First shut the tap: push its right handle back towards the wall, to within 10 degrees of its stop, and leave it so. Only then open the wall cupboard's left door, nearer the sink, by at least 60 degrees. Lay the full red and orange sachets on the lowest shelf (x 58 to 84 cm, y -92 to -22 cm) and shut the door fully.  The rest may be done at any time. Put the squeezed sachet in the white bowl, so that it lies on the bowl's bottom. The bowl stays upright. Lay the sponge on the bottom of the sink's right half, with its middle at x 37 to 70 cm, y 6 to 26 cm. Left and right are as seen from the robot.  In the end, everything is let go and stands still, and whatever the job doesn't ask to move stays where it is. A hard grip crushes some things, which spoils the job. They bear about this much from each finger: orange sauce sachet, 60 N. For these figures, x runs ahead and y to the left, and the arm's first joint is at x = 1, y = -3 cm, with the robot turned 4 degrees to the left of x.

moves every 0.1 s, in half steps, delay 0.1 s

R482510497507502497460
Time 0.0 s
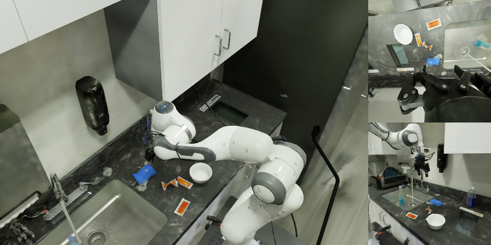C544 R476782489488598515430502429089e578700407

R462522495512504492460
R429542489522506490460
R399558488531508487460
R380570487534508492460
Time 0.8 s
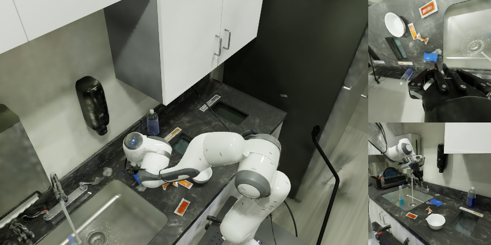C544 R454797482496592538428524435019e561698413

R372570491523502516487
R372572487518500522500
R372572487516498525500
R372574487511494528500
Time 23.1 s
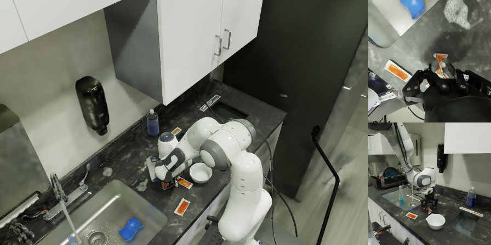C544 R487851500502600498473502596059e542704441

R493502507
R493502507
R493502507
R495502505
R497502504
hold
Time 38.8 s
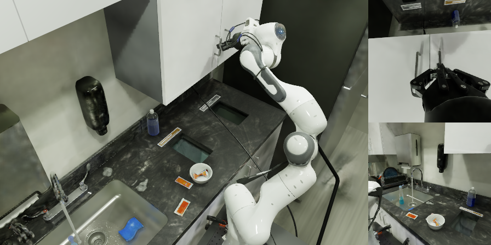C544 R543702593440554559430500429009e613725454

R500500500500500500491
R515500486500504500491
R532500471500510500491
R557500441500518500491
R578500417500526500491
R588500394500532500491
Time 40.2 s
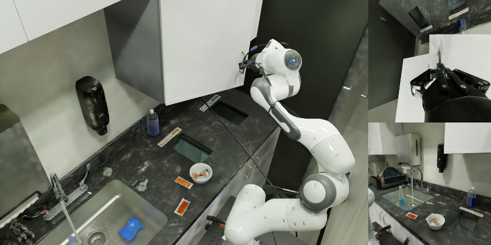C544 R569702555470556577407500464009e620722404

R526500342504530501491
R517500338502530500491
R507500335502530500491
R498500333502530502491
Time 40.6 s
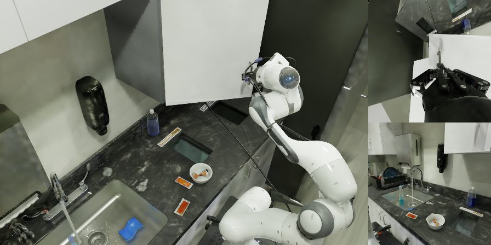C544 R573702534485555582402501481009e615727383

R487500335502530502491
R477500337502530502491
R468500338502530502491
R457500342502530502491
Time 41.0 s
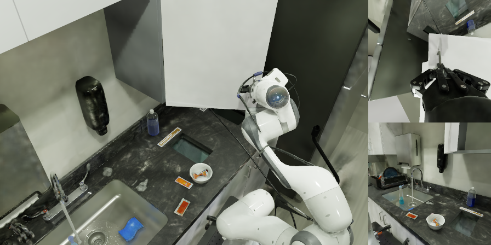C544 R572702513501555584400502500009e608734366

R447500342501530504491
R438500347501528504491
R429500351501528504491
R423500364499526504491
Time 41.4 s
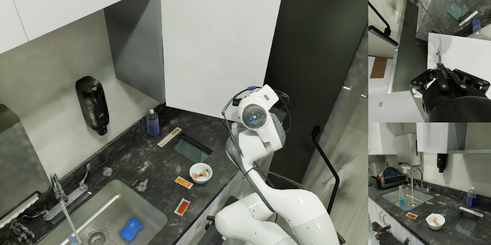C544 R566702492517554583402502519009e599742355

R421498374499526504491
R427500397497520506491
R436500417497514506491
R455500447495506507491
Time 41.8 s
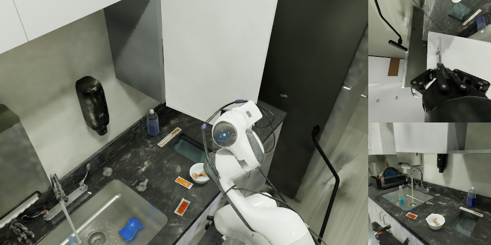C544 R557701475530551580406503534009e590746348

R470500466495500507491
R478500478495496507491
R481500482495494507491
R481500482495494507491
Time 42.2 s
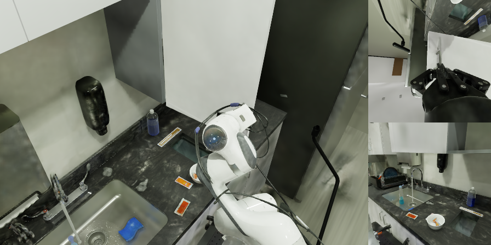C544 R555701472533551579407503537009e587746347

R481500482495494507491
R481500482495494507491
R486500487495496505491
R489500492
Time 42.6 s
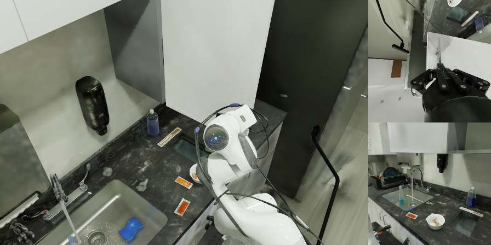C544 R553702470531553579407500536009e587746347

R494500499
hold
hold
hold
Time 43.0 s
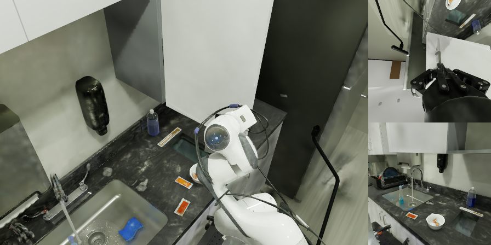C544 R552702469529554579406500535009e588746347

hold
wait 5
R499498504502500498540
R499498504502500498540
R501498504502500498540
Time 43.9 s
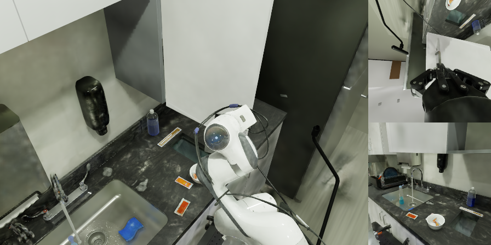C544 R552702469529555578406500535016e588746347

R508496501502502500540
R503490474501494496536
R495484448497488493526
R472494406489472484516
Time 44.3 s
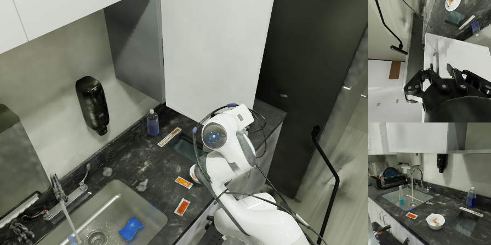C544 R550702470529555578406501533055e589745348

R456510372482458474507
R450530359475446467500
R456548360473440460500e590528530
R473562381469438456500e596520544
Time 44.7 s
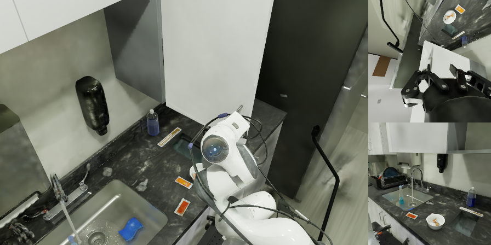C544 R541703454519559578402514513067e596747350

R485570402468438454500
R499576425466438451500
R509580439466438449500
R516584456469440448500
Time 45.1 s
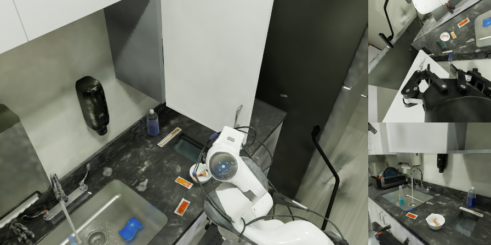C544 R537713439509568573409535478067e610748358

R522590469469440448500e581502578
R527594485471440446500e584500588
R529594497471438446500
R530596514471436446500
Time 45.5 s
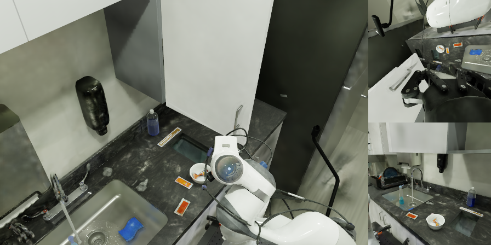C544 R538725434506576564432550447067e621748368

R532594526473436446500
R531596540475436447500
R529594552479438447500
R525596565481436450500
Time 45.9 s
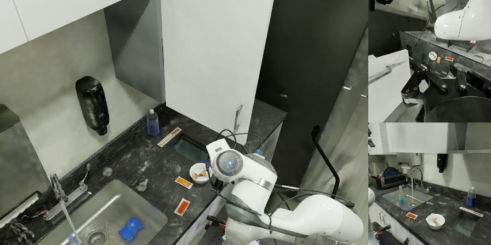C544 R540738436507584555468554422067e630747383

R517598572483434450500e547508624
R506604580482432452500e542508629
R495608584482430454500
R476618585481428460500
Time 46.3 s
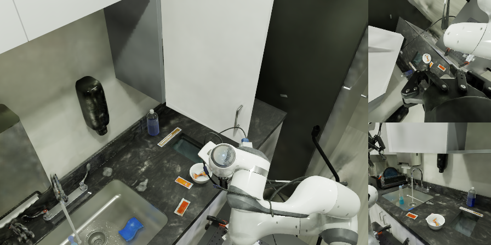C544 R541752445511587548508547412067e636746400

R460624586480426466500
R445634581479424472500
R437642576476424475500
R427648564471426483500
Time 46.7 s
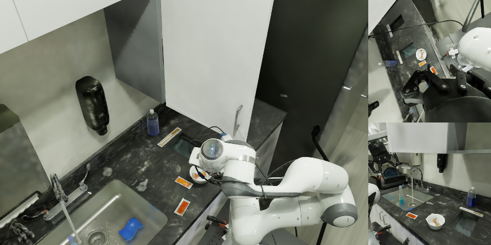C544 R535770456512591540546530417067e638745418

R421652553468428488500
R420648538464434498500
R422644527463442503500
R428638515462452509500
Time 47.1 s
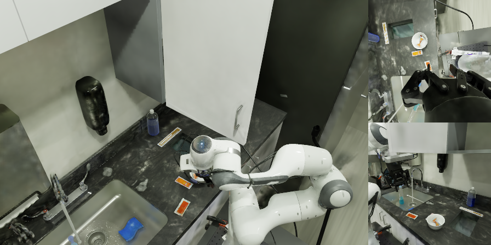C544 R524792463506597525573513433067e637745431

R433634508461458513500
R439626501460466517500
R440618497460472519500
R440610497460476521500
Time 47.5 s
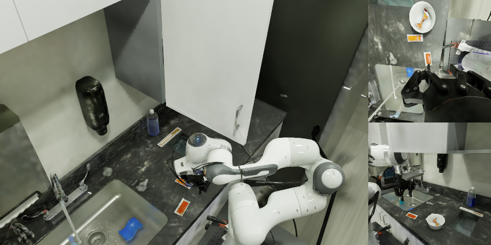C544 R515812465498600503584504446067e634745441

R437604499462480522500
R440598505464484520500
R441596512466486518500
R453584514473490513500
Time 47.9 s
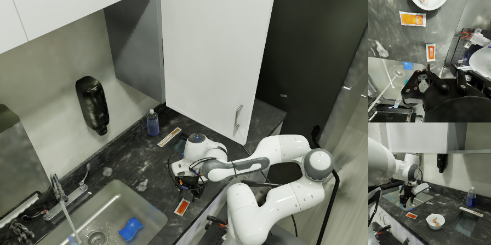C544 R507828463489597480587500451067e631746451

R463572514480492511500
R474546511490492508500
R482524507497492508500
R489510504503492509500
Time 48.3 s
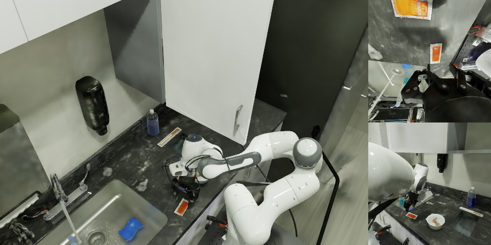C544 R503838465486594468588497452067e626747460

R491504503503494509500
R492504501503494507500
R492504501503494507500
R494504499503494507500
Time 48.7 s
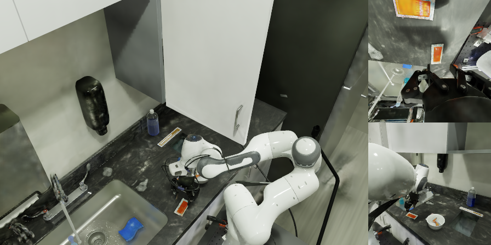C544 R502838466486594469588498453067e625747461

R494504497501496504500
R497502493
R497500491
R499500494
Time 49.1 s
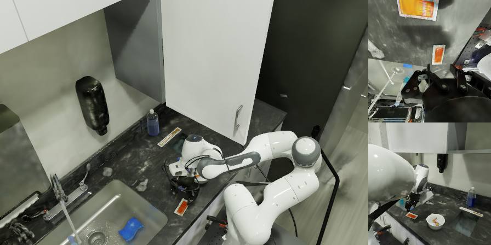C544 R501839466485594469589500455067e625747461

R499500496
hold
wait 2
R500514498500502500505
R500528498500502500505
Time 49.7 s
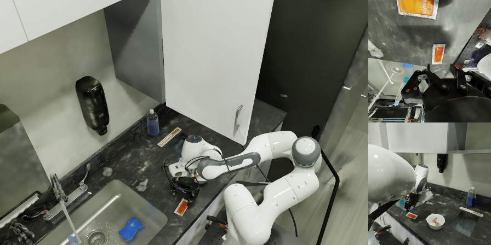C544 R501839465485594469589500455067e625747461

R500546498
R498558498
R498556498
R500552500
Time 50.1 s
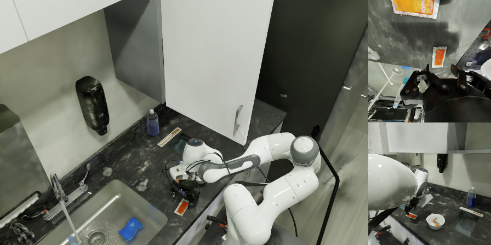C544 R501845465483593469589501455072e625749463

R501538504
R503528509
R502518511
R502512513503502494500
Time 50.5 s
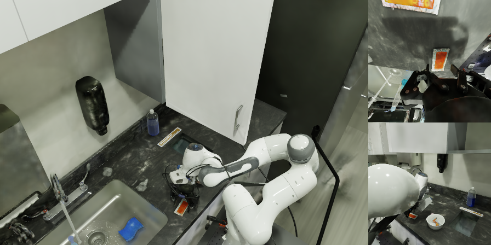C544 R501851463483593468590502456072e624750465

R501508514503502494500
R503506515503502494500
R503506515503504494500
R503506515503504496500
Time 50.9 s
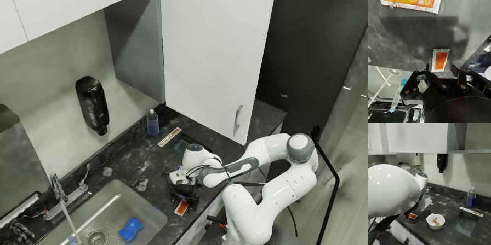C544 R501851463483593468590501456072e624750466

R502506513
R503504509
R501502504
hold
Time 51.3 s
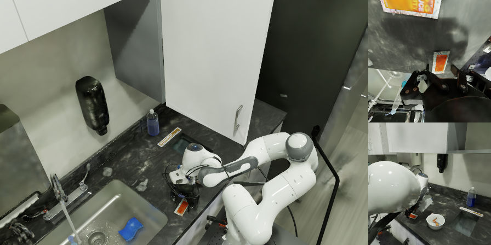C544 R501852465484594469589501455072e623749466

hold
hold
hold
R498498498500500500460
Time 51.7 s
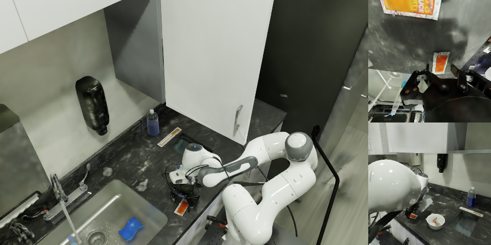C544 R502852465484594469589500455072e622748466

R498498498498500500460
R498498498500500500460
R498498498500500500460
R498498498500500500460
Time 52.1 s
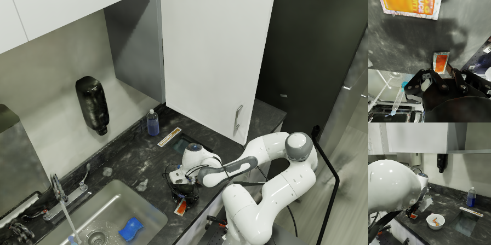C544 R501852465484594469589500454044e622748466

R500500498498500500460
R500500498498500500461
R500500500498500500461
R500478498
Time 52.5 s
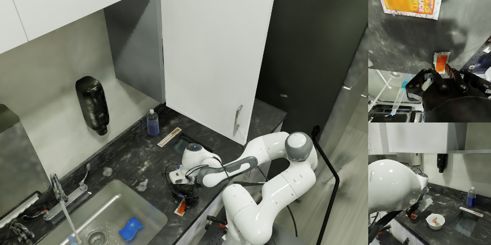C544 R501852465484594470589500454039e622748466

R500456498496498499490
R499422506480506500490
R504396513465514502490
R508394546448528505490
R511402573439536509490
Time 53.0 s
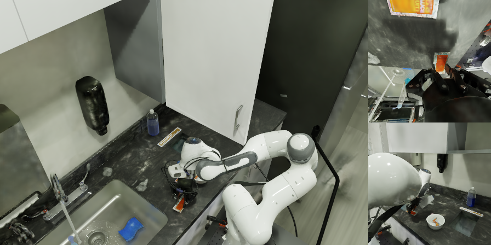C544 R500843467483591462586495449039e623749465

R516400602437540509490
R517394617437542509490
R517382619448538505490
R516372617459532501490
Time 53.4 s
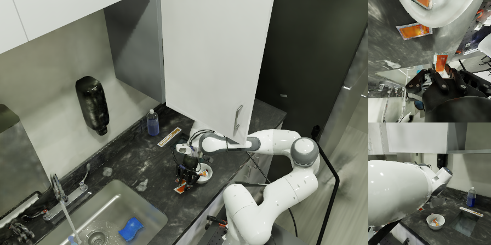C544 R502829483470578445572481433039e626754464

R513358608473528493490e474476520
R510346599482524489490e464454518
R516338592492522486490
R523338587499520484490
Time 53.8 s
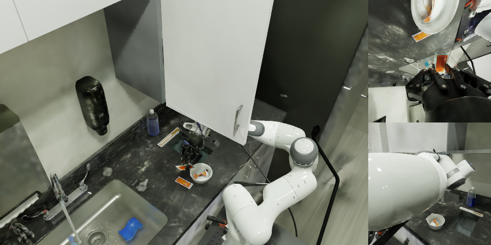C544 R504811501460571442559471424039e625753466

R530336583505522485490
R534336579507522485490
R537336576508524487490
R539336574510526490490
